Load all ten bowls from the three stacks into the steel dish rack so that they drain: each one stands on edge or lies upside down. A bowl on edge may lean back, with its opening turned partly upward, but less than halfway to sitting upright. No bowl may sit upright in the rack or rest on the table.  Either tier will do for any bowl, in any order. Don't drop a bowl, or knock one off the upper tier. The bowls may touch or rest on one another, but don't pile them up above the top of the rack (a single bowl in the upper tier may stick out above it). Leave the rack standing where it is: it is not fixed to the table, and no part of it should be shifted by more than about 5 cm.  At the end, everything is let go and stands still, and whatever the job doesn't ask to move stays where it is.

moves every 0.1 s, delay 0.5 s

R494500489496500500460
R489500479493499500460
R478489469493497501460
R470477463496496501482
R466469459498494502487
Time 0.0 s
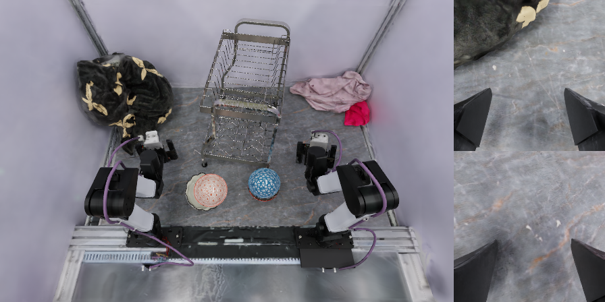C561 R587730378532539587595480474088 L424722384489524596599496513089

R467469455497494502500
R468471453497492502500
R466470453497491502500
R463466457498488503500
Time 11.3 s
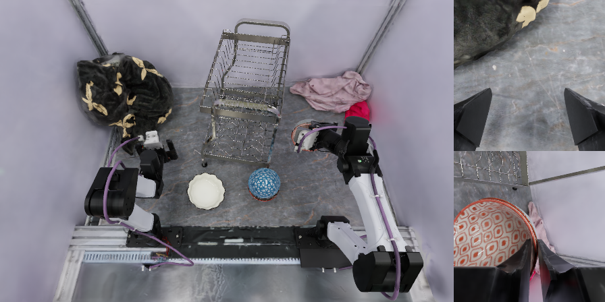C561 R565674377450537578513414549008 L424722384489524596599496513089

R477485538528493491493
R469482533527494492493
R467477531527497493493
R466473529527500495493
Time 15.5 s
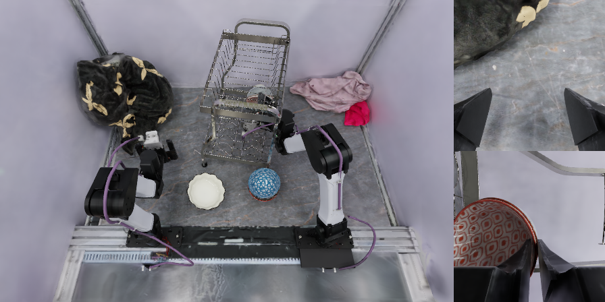C561 R526697427442495582497400492008 L424722384489524596599496513089

R502530491480499501493
R503521490482499501493
R504516490483499502493
R504517491485500501493
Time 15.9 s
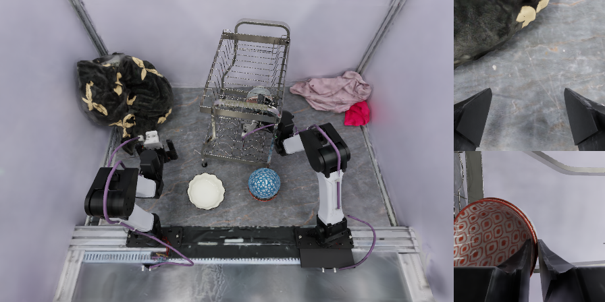C561 R526698428442495582499400493008 L424722384489524596599496513089

R504516491488500501493
R504516492490500500493
R504515492491500500493
R504514492492500500493
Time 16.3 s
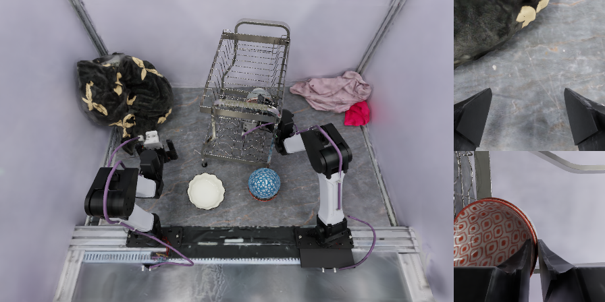C561 R526700427442500582501400501008 L424722384489524596599496513089

R504514492493500500493
R504513493493500500493
R503510495495500500493
R501507498497500500493
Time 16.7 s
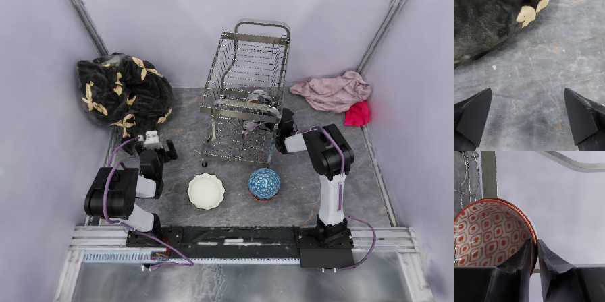C561 R526701427442504581502400506008 L424722384489524596599496513089

R500506499
R500506499
R500506499
R501526496491500498533 L507501491496502500460
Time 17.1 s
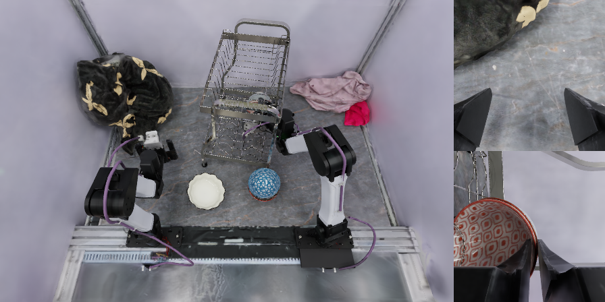C561 R526702426442507581502400510008 L424722384489524596599496513089

R502547494485500496533 L513503483492504501460
R502546494485500496529 L525492473493507501463
R502548494485500496500 L534484466494510502489
R501545488485500496500 L541479459495513502493
R500542482486501496500 L543478455495515503500
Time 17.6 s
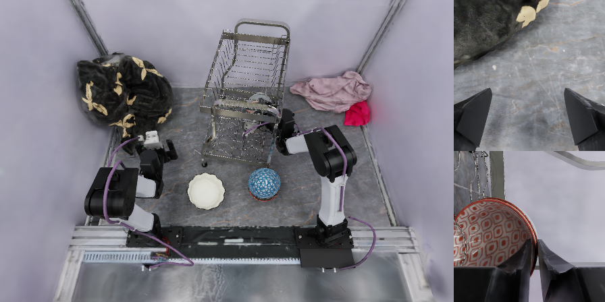C561 R526702425442508581502401511009 L424722384489524596599496513083

R499538477486501496500 L545481454496516503500
R496530475488501496500 L546483456496518503500
R495527474489501497500 L546489459495518504500
R498528474489501497500 L545488462495518504500
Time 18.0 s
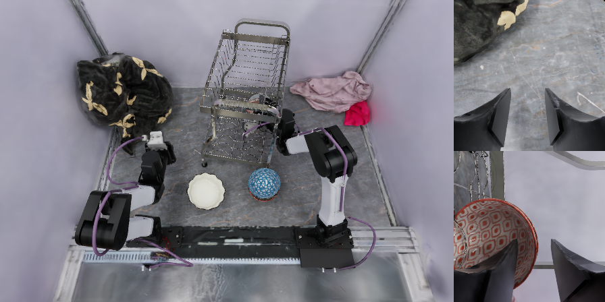C561 R527702425442508581502401511040 L433714378499523597600496502041

R514534476485504497500 L549486462497519504500
R530535479482506497500 L552484460497521503500
R554532486480514498500 L555487457497522503500
R573531491479521498500 L556487456497522503500
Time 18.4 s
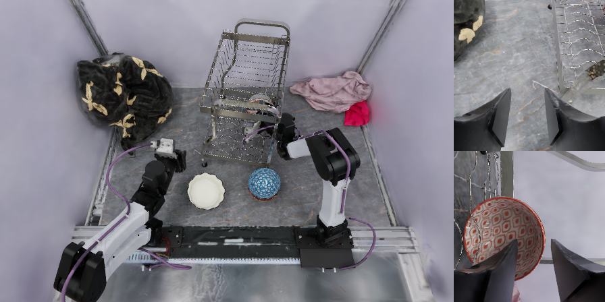C561 R526703419442511581500401514040 L450702365521518596598496480041

R587531496479528499500 L555489456497522503500
R589533495478531499500 L554492456497521504500
R589533495479533501500 L555493452497521504500
R590531495480534502500 L558492447497522503500
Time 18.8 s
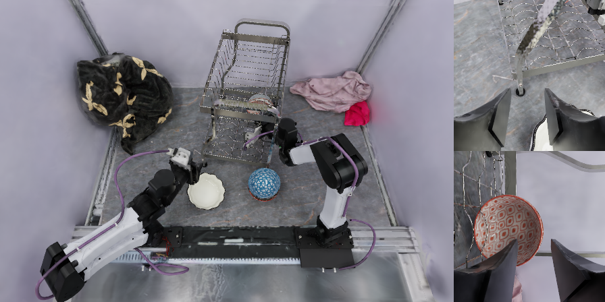C561 R529702412443513581501401517040 L469698351546521586588499453041

R592530495481535502500 L561491442497522503500
R593529495482536503500 L562490440497522502500
R587525496484533503500 L563489438498521501500
R580517498487531504500 L564485436498520499500
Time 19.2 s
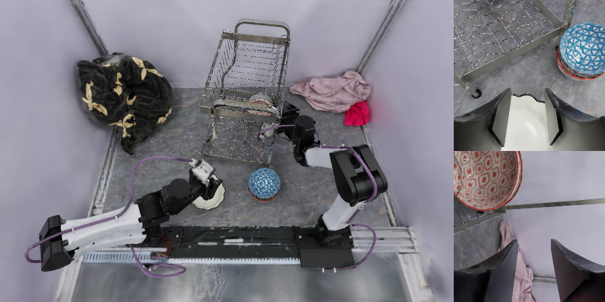C561 R552695412464515592509402519040 L488698335568527568571502429041

R564507501491525503500 L564485434497520498500
R551503503494519503500 L565486431497521497500
R531509502494512502500 L564488429497521497500
R518517502492507502500 L563489426497521497500
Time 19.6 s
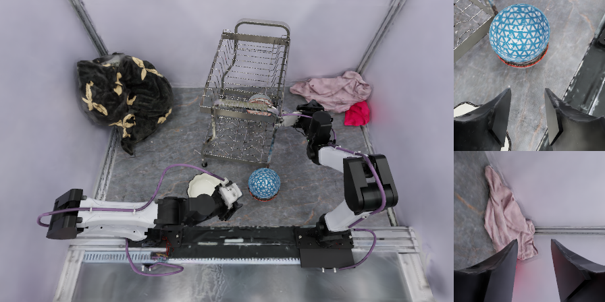C561 R579693411495519598519404520040 L506702315580539545547506412041

R509522501491504502500 L562490424497522497500
R506523502491503502500 L562490424497522496500
R506522502491503502500 L561491423498522496500
R506522502491503501500 L560493422499523496500
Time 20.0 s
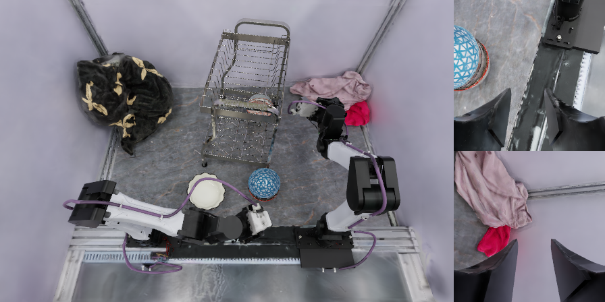C561 R597689411517519597525404514040 L525703294586544525525507403041

R505522502491503501500 L558493421499523495500
R504522501492502501500 L556494421499523494500
R503522501492501501500 L552496426499522493500
R501517500494500500500 L549496429498521493500
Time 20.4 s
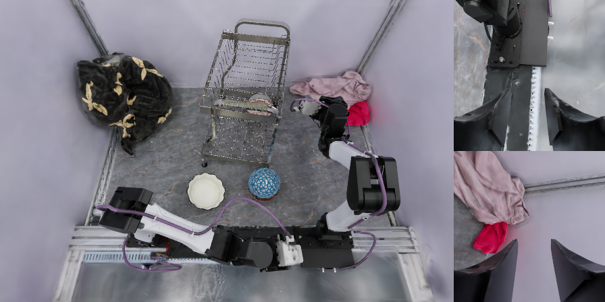C561 R599688411520518596526404513040 L543705271588547506504505400041

R500508500 L540495442498517493500
L533492452498513493500
R499496501 L519491470499509495500
R499496501 L511489482500506496500
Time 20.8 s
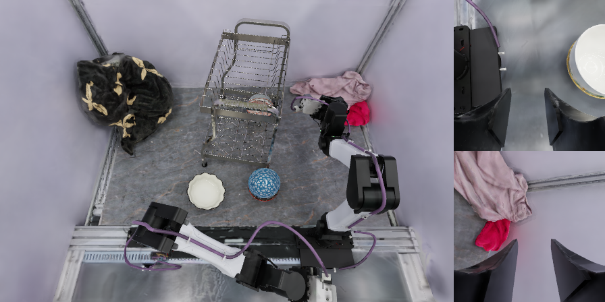C561 R600690411522522595527405516040 L561707248588545486483503401041

R499496501 L504489491500504497500
R499496501 L503490494500502497500
R499496501 L503491494500502497500
R499496501 L503491495500502497500
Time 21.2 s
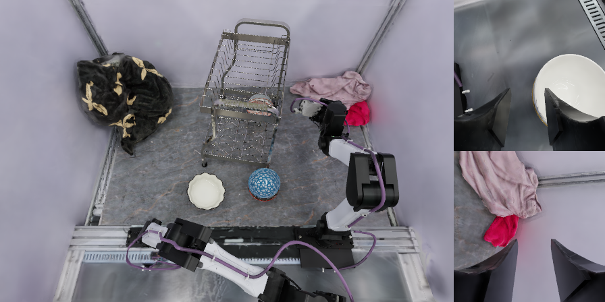C561 R601695411522527594528406521040 L573709232587541473469502405041

R499496501 L503491495500502498500
R499496501 L503493495
R499496501 L501496496
R499496501 L499503498
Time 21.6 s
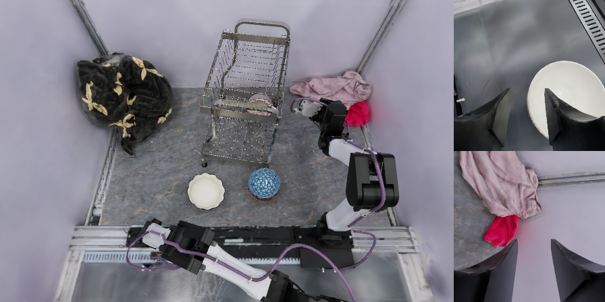C561 R601695411522527594528406521040 L574709230587540470467503406041

R499497501 L498507500
R499497501 L499506501
R499498500 L499505502
L499503502
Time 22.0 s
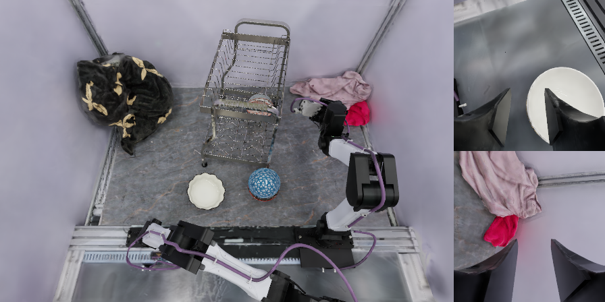C561 R601695411522527594528406521040 L575706229587538469466503406041

L499502502
L500501502
hold
hold
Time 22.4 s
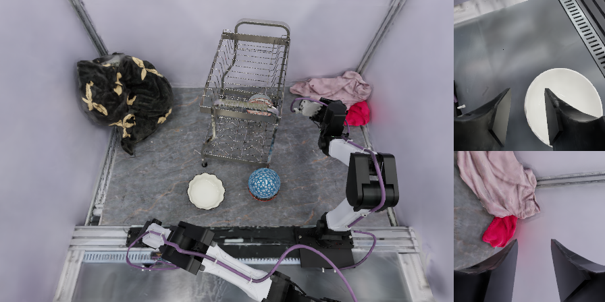C561 R601694411522526594527406520040 L575706228587538469465503406041

hold
L505506500499500498500
L510511498498500496500
L510520498498500496500
L509526499498500496500
L505527501499500497500
L502527502500500498500
L502517503
L502508503
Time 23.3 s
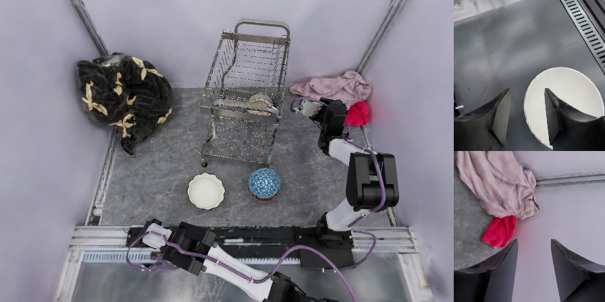C561 R601694411522526594527406520040 L576709227587538468465503407041

L502501503
L502498503
L502500503
L501501503
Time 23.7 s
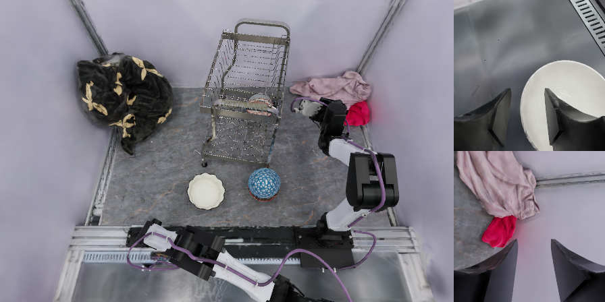C561 R601694411522526594527406520040 L577718227587538468464503407041

L501501503499499499460
L501501503500499499460
L502499503500499500475
L501500502500499500492
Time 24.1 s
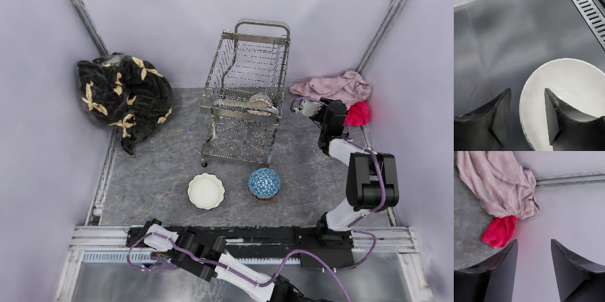C561 R601694411522526594527406520040 L577719227587538468464503407041

L501499502500499500492
L501499502500499500492
L501499502
L501499501
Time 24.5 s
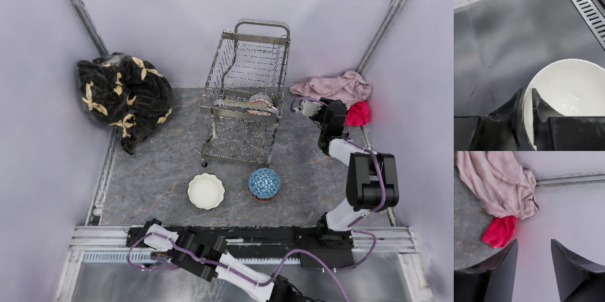C561 R601694411522526594527406520040 L577719227587536468464504407010

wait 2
L499495501500500502492
L496492502501499504492
L496480502501499504492
L495467501501500504492
L497452500500500501492
L499437498498500497492
L501437498497500495492
L504437496496500492492
L506438495495500490492
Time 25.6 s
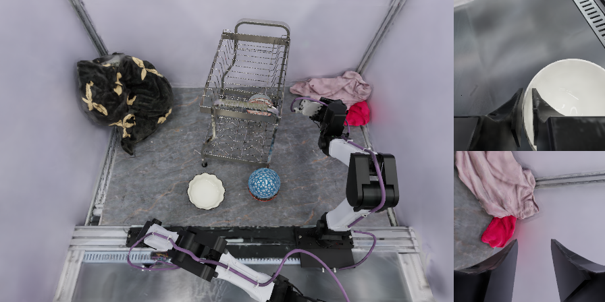C561 R601693411522526594527406520040 L577719227587538468464504407010

L506438495495500489492
L507438495495500489492
L507438495495500489492
L507440495494500488492
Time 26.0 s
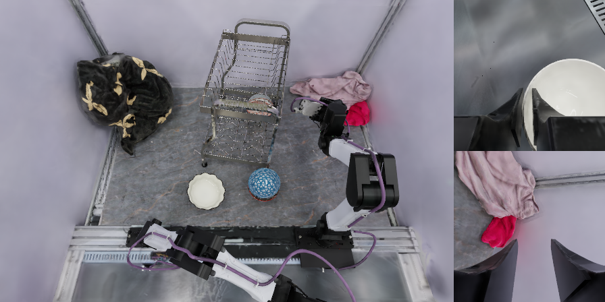C561 R601693411522526594527406520040 L575719228583546469463504407010

L507448495495500489492
L505465496496500492492
L504485496498500495492
L502504497
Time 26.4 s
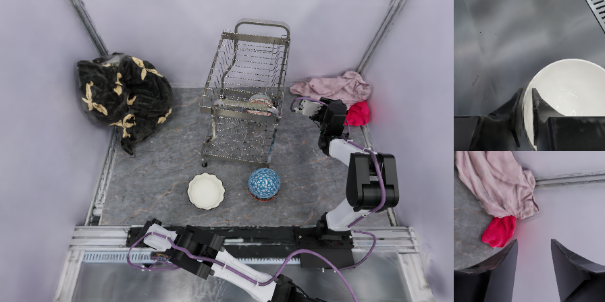C561 R601693411522526594527406520040 L575718228583547470463504407010

L499515498
L499516499
L499515500
L499516500
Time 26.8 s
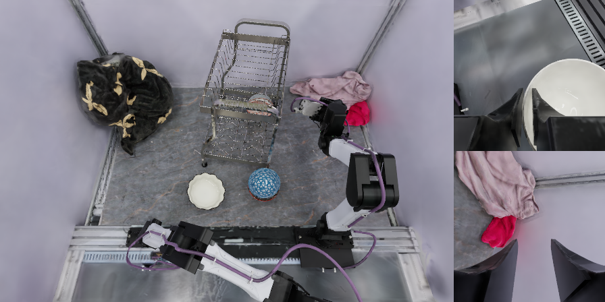C561 R601693411522526594527406520040 L577701227587537468464504407010

L499516501501500503492
L498517501501500503492
L498517501501500503492
L498516500501500503492
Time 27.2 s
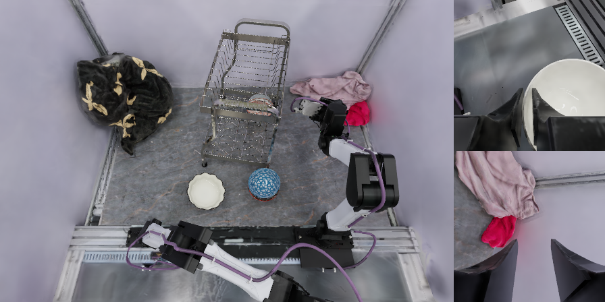C561 R601693411522526594527406520040 L577700227588534468464504407010

L499512499
L500507500
L500502500
hold
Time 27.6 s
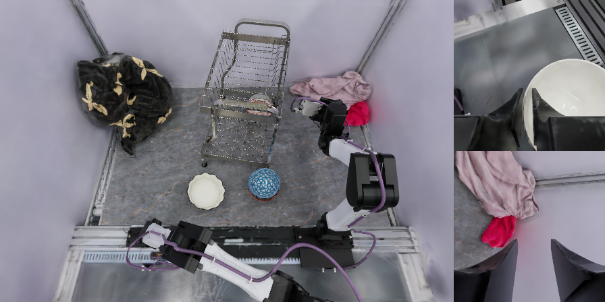C561 R601693411522526594527406520040 L577700227588534468464504407010

hold
hold
L490500510503502503492
L480501520507504506492
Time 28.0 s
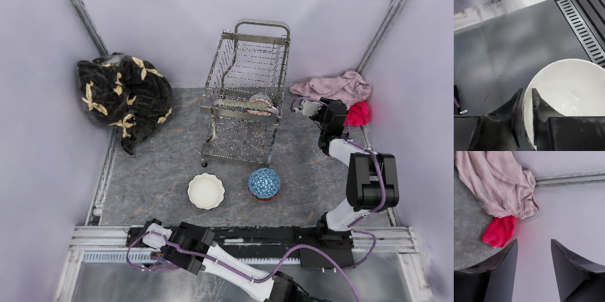C561 R601693411522526594527406520040 L577704227587536468464504407010

L465497535510506509492
L456481548512508509492
L450459560511508506492
L446449566511509504492
L440455568512509505492
L435468565513511507492
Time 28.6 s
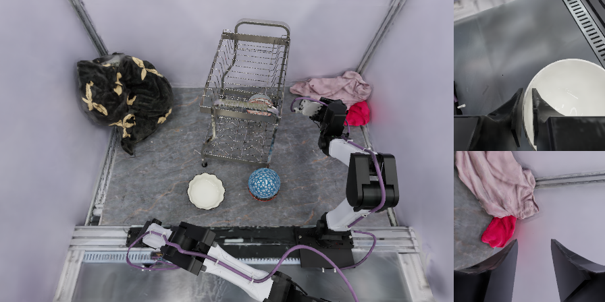C561 R601693411522526594527406520040 L574710229585542469463505407010

L431480562513511509492
L428487560513512510492
L426488559512511510492
L426486558511511509492
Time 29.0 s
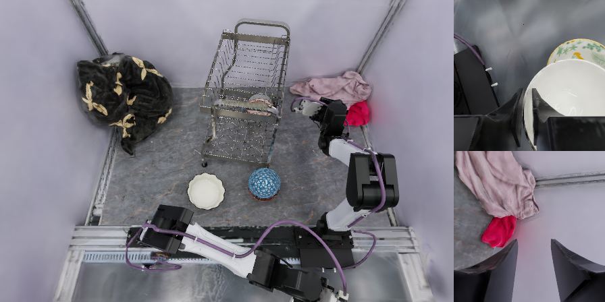C561 R601693411522526594527406520040 L561703247581552471460512409010

L426486556510511507492
L425488553510511506492
L425492551510510506492
L426495548510510506492
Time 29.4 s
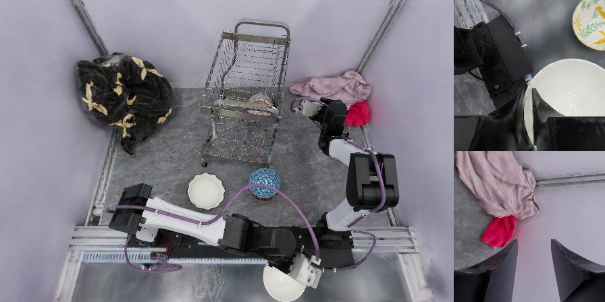C561 R601693411522526594527406520040 L544694269577558474456520413010

L428495546510509505492
L429497545510508504492
L430496542511507502492
L432495539511506501492
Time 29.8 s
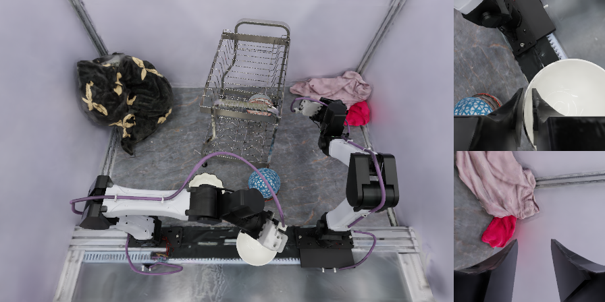C561 R601693411522526594527406520040 L525686290577561479455529416010

L436494537513506499492
L439492536514505498492
L443490538517504497492
L447487539519504495492
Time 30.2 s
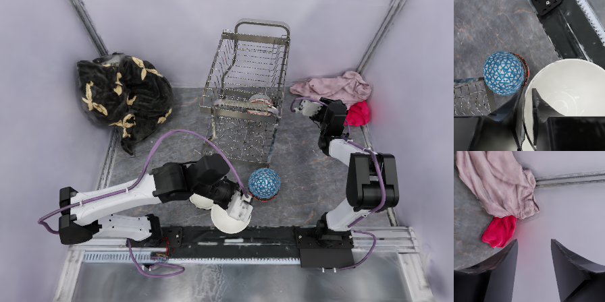C561 R601693411522526594527406520040 L507679311579561490458541419010

L453483542521503494492
L458480545523503493492
L468478544523506492492
L476478545523508492492
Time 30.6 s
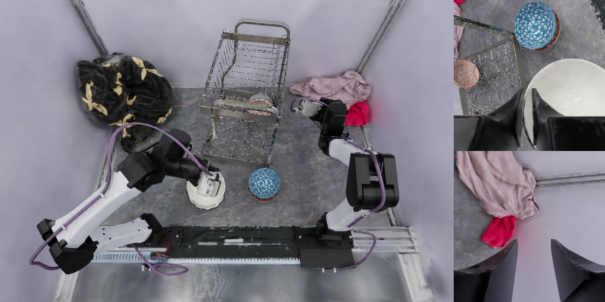C561 R601693411522526594527406520040 L486674331581558508468556424010

L486474549526511490492
L491467553529513489492
L499465559533517488492
L503464565536519487492
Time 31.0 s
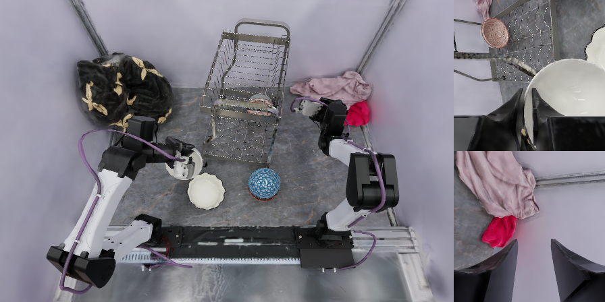C561 R601693411522526594527406520040 L467671351580552530478572434009

L513472567536522488492
L520478568536524488492
L529484560533524490492
L536489552531523492492
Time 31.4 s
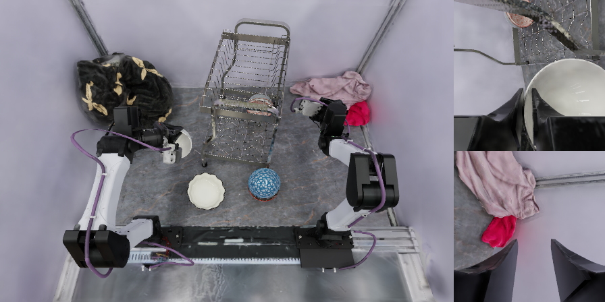C561 R601693411522526594527406520040 L458670369582542539482583448009

L541489541529521494492
L546488534527520496492
L545487529525516497492
L542489526523513497492
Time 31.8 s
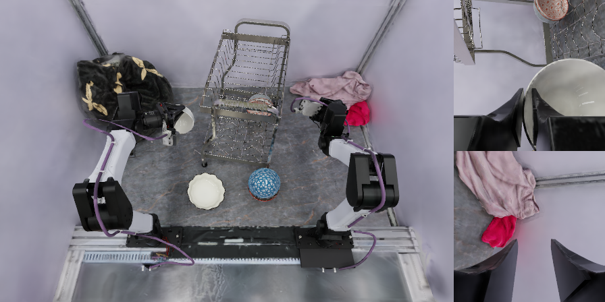C561 R601693411522526594527406520040 L458672393589526537485594471009

L540492522521510498492
L539495522519508498492
L538497522517505499492
L536497522516503499492
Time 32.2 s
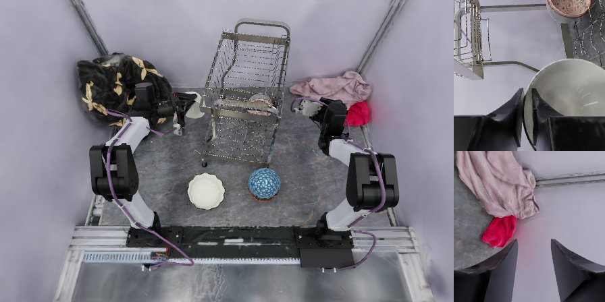C561 R601693411522526594527406520040 L468678409594516529486599491009

L535499522515500499492
L535499522515498499492
L537502521515496499492
L539505520514495499492
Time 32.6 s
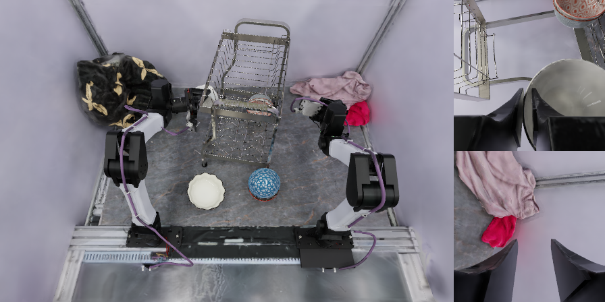C561 R601693411522526594527406520040 L480681417597511523487599508009

L538508514512496499492
L536510510509497499492
L523501507507498499492
L511491507507499499492
